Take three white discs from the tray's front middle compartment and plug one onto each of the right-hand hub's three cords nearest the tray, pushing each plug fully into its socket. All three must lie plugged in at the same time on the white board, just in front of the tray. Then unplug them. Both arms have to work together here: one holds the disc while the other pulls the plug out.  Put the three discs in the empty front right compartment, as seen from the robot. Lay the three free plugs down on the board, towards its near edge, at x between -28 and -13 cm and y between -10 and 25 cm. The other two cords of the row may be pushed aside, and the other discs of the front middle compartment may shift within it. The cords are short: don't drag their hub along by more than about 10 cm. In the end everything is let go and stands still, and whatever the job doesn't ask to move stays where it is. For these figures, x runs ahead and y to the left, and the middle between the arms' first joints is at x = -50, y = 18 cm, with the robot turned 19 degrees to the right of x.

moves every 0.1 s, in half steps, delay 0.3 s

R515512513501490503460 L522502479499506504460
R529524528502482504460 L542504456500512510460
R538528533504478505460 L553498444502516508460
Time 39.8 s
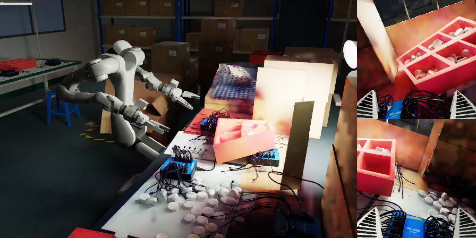C520 R488657634589536471481472406119e341622708 L532656758590535473462530413119e414596850

R527518521502486504460 L539492459501510503476
R528514522502486504460 L542494461504508505484
R533524530504480505478 L549504454505510511500
R539526532502476504494 L563492448507514507500
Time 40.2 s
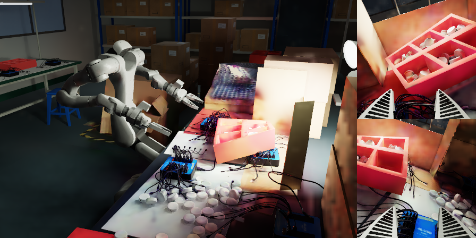C520 R493662639590539482493473404043e344630701 L539658750585540466453527416054e425603850

R528516519501484503500 L548486465505510503500
R527516521502486504500 L546490466508508506500
R532524527504482505500 L550504457512508511500
R537528531502478504500 L567492452516508509500e658438466
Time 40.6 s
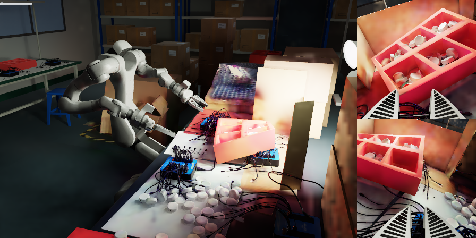C520 R498666645590543495506475403020e349639692 L547659742579548461445525420050e443607848

R528516519501484503500 L558478469512506501500e608450475
R528516519501484503500 L565468472513506499500
R532522527502480504500 L554496457514508512500
R536528530503478507500 L586474457517506507500e624510430
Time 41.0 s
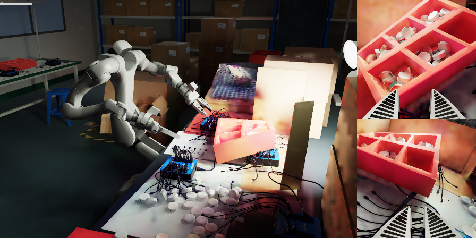C520 R504671650589546506518477404020e354645685 L553664734571559461439524425050e463604844

R526516518501486506500 L580462465513504502500e594532441
R528514522502486504500 L573462444511508505500e604530424
R533524530504480505500 L577462434511510508500
R537528531504476505500 L578466437511508508500
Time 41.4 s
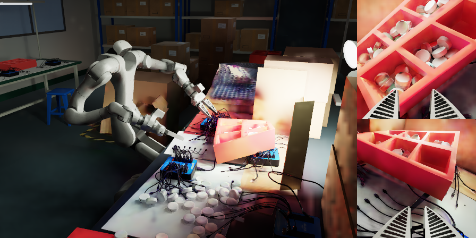C520 R509676655586549517530479407020e361651675 L559668729564569465434526430050e480598836

R528516519501484503500 L552470453507506505500e565472441
R527514521501486503500 L545480456507506507500e560458442
R532522532502480504500 L556488454511506512500
R537526531502478504500 L562488443513508514500
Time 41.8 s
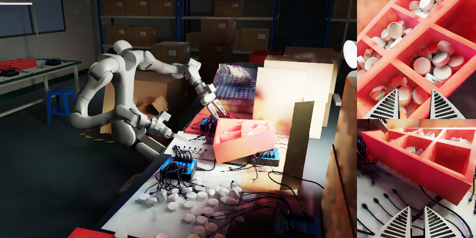C520 R515681660581551530543483412020e370655665 L571667717555577468427526437050e501601818

R528514519501484503500 L542486456507508507500
R533516523502482504500 L545486460513508506500e543414428
R541528536503474507500 L545508456521510512500e546388391
R538522526501478506500 L556480454514506507500
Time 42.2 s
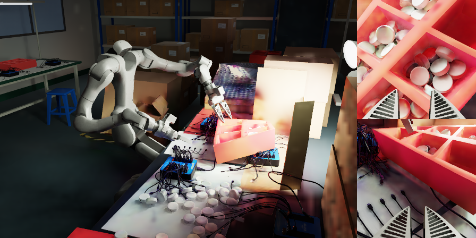C520 R521686666574553540555486417020e380657658 L580668709546584472422524443050e512592802

R542520524502478504500 L538480463516506501500
R545528536504474505500 L505520479527510504500
R540522523502480504500 L503514482522508500500
R543518522502478504500e575484452 L500512483520508499500
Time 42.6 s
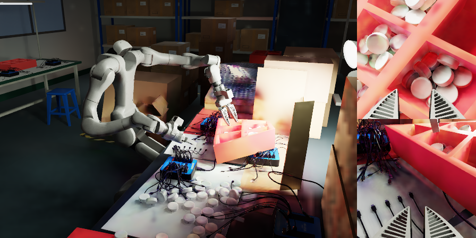C520 R527692674564556553568491427020e392658651 L586674704537592483416524451050e518578784

R541524529504476505500e579478450 L493526493523510502500e489466407
R545520509499480504500 L491522492523508502500e483470408
R529504503499490502500 L503500485511504498500
R524500507500492500500 L502494487
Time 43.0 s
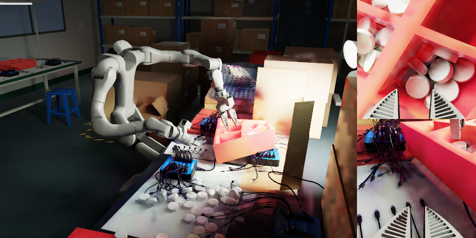C520 R534699681551556565580497440020e406657645 L583682704533594498413530461050e518571768

R519510518502488501500e539482479 L503496499
R521510515502488501500e541480472 L503498502e494474488
R522504496499494502500 Le490468486
R518502498500496500500 L511482488
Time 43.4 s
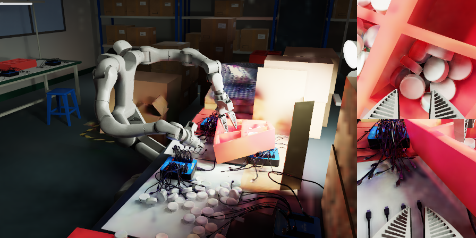C520 R538702686544557570585499448020e416654641 L583682701534594502412532464050e517567759

R513502506502494501500 L501496498
R509502508502494501500e521486483 L499506509
R511500508e518484478 L500506507e490472483
R513500495498496499500 Le486466481
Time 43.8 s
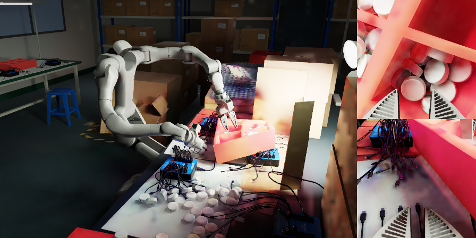C520 R541704685540558571587500451020e422651638 L584681701534594501412532464050e516564757

R511502498 L509484487
R508500503
R504500505 L499506509
R501500503e505492489 L499506509e492484490
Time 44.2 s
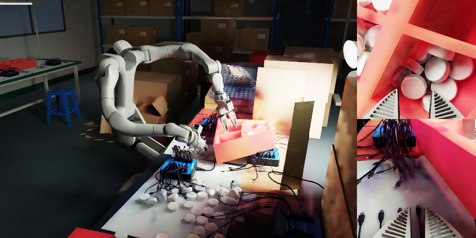C520 R543704686538558572589500454020e425649636 L584681701534594501412532464050e515562755

Re505492489 L500500500e494484491
R503496492 L503492492
R504496498
L498504506
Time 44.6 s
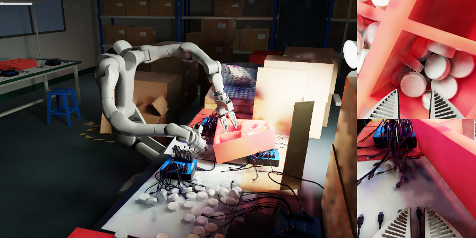C520 R542705687537557573589501454020e426649636 L584682702534594502412532464050e514561755

L499504504
hold
hold
hold
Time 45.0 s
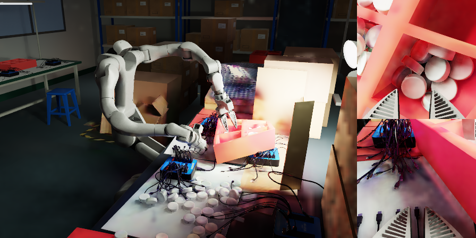C520 R543704687538557573589500454020e426648635 L584682702534594502412532464050e514560754

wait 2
R501502503502498501500 L501504498497504498500
R501504506502496501500 L504506498493506495500
R503500507 L507504505495504497500
R503500509500496500500 L508506503494502498500
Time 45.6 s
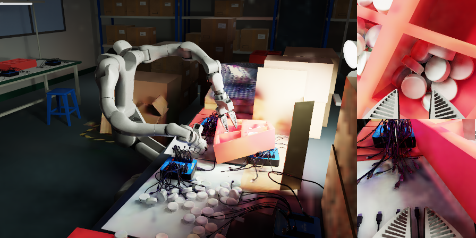C520 R543705687537557573589500454020e427648635 L583682701534594501412532465050e514560755

R503504509e511488488 L510506502492504494500e503490524
R503502507e509488484 L508506503493504495500e501488520
R507498493498498499500 L509498497495504497500
R504502501 L508504498495504497500
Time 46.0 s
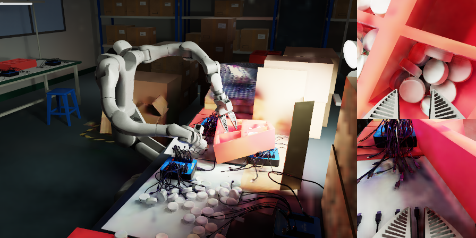C520 R543706690535557575590501457020e429647635 L584685702536593496412533466050e515559760

R502502504 L508508503
R502504508500496500500 L508508506
R502504508e515490493 L507510507
R503504507e511490491 L505510506
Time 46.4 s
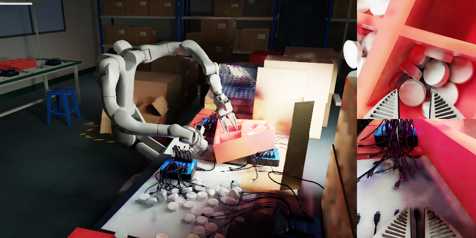C520 R544706689535557574590501457020e430646634 L585684701538592491411533467050e516558763

R507500497500498500500 L507512505
R503502499 L507512505
R502500504 L505512503
R500502507 L505512503
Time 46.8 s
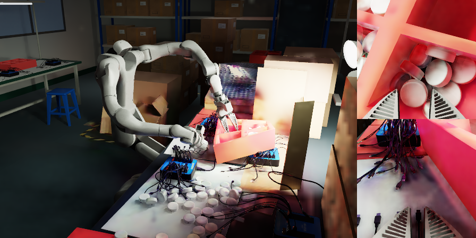C520 R544707690533558575591501459020e432645633 L586686701538592491412533467050e516559764

R500504507 L505512503
R500506507e501494491 L503512502
R499506504e501492488 L504514501
R505500493 L506514502
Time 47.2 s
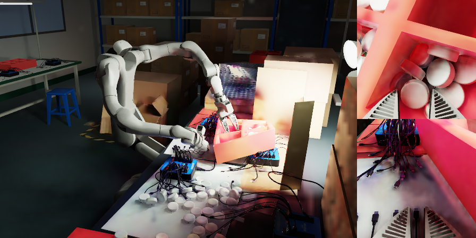C520 R545708690533557575591501459020e433645633 L587687701538592491412533467050e516560763

R502500497 L505514503
R500502500 L503510502
L502506501
L502504501
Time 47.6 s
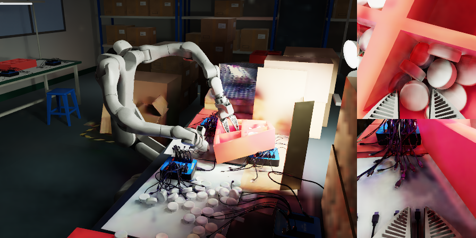C520 R545709691532557575592501460020e433644633 L588689701538592491412533467050e516561762

L501502503
L501502503
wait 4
R500502500500500500480 L502500501498500499460
R500502500500500500480 L502500501498500499460
R499502502500500500493 L502500501500500500460
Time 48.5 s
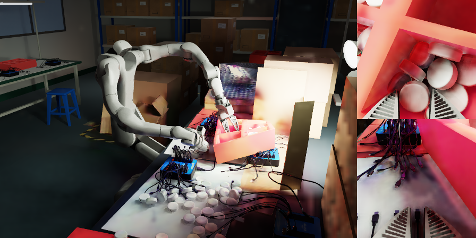C520 R545709691532557575592501460020e433644633 L588690701538592491412533467050e516562762

R499502502500500500493 L500500500500500500460
R499500502500500500493 L500500500500500500460
hold
hold
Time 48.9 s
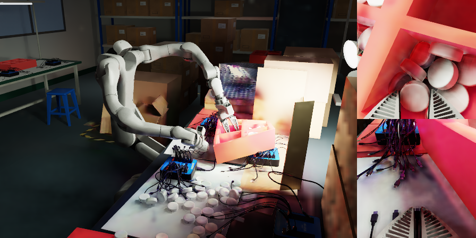C520 R545709690533557575591501460008e433644633 L588690701538592491412533467047e516562763

R499496502 L494486498
R500492500 L489472495
R499488497 L484448489
R501486496 L479434485500502500490
R502488497 L486448488
R501490496 L484450484503512499490
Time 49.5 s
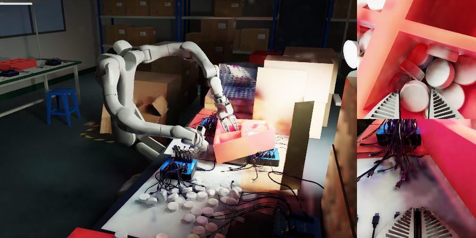C520 R544708691532557575592501460008e433644632 L585686700538592491411533467047e516559763

R500490493 L474442477506520502490
R500490490e494490481 L471432472507524500490
R496492485502504501493e488492479 L461440475507530500490
R499490473501506498493 L450448477509534501490
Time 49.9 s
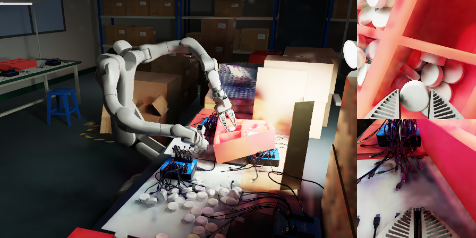C520 R545706690533557575592501460008e432643631 L581675697536593490409533475047e514552764

R499494480 L465464483506524502490
R494500484500504500493 L459484489506524499490
R496496481501506498493 L440500492507530500490
R497496483 L451500493506524502490
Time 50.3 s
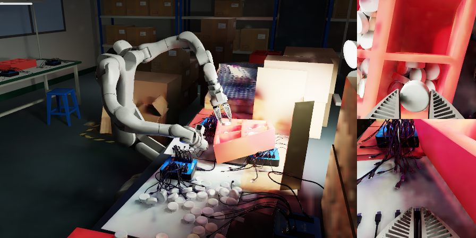C520 R543706688534557575591502458008e430642628 L572666693532594488405532495047e510544764

R494498484 L455506498504522501490
R497496483502504501493 L444516500506528502490
R497496483 L446516501505524503490
R494496484502504501493 L447514500506524502490
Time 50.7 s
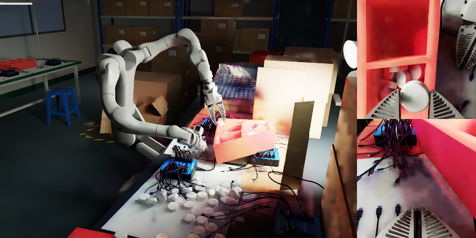C520 R542706685536557574590501455008e427642627 L562668693530595487406532513047e509541765

R496496481503506499493 L438518501506528502490
R495498482 L444516500506526502490
R496500488 L447518500506526502490
R500496490500504500493 L441524501508532503490
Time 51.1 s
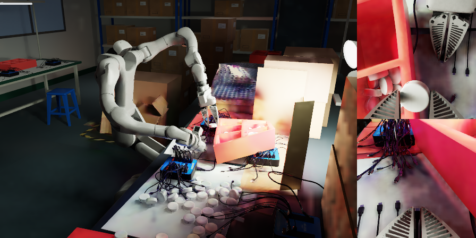C520 R542706682537556574589502454008e426642626 L552672694526596487409529530047e508539766

R501494491 L452520499506524502490e502504501
R502496497 L466526496506526502490e506512495
R505498503 L469546503509534504490
R507496505 L481562499511538505490
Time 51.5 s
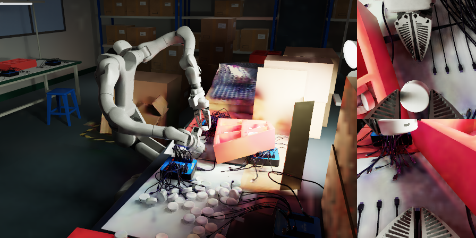C520 R541706680539556573587503451008e424642625 L540676694522597487417526550047e508539765

R507496507 L501566491509538504490
R505496506 L520566489509534504490
R505496503 L527562489508530506490
R503496502 L528554491507526505490
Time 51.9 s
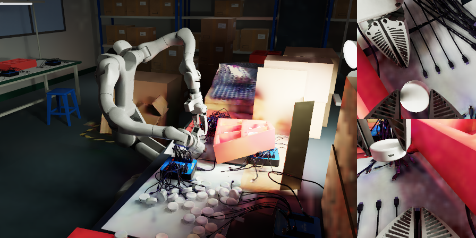C520 R541706680539556573587503451008e424642625 L539687694518598489432520570047e509543761

R502496501 L522548493505520503490
L515540493503514502490e511540488
L511534495503512502490e510536492
L507530497503510502490
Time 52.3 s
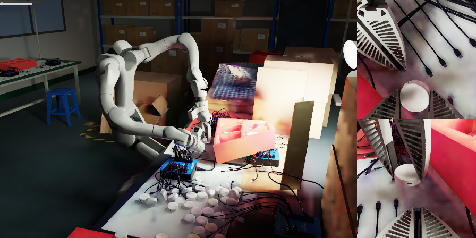C520 R542706681539556573587503451008e424643625 L545698693514599491445515582047e511551756

L506524499502508501490
L503516499
L500514500
L500514500
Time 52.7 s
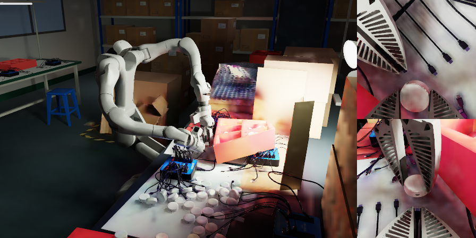C520 R542705681539556573587503451008e424643625 L548703692513599492451514586047e513556754

L498514499
L498512499
L500510500
L501510498
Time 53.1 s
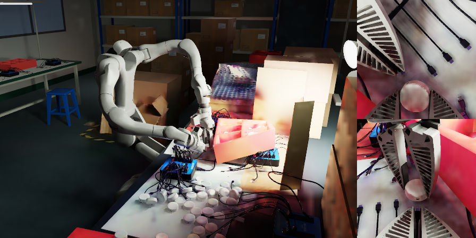C520 R542705681539556573587503451008e424643625 L548706692512599492451513586047e513558753

L501508498
L498506499
L500502500
hold
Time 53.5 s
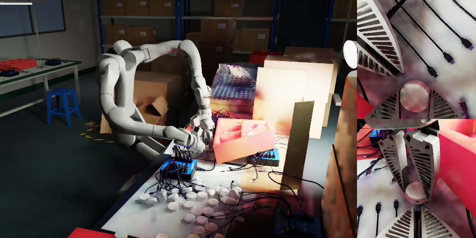C520 R542705681539556573587503451008e424643625 L548708692512599492451513586047e513559753

hold
R505502503503498499493
R509502508506496499493
R509502516
R507500517
R503500517
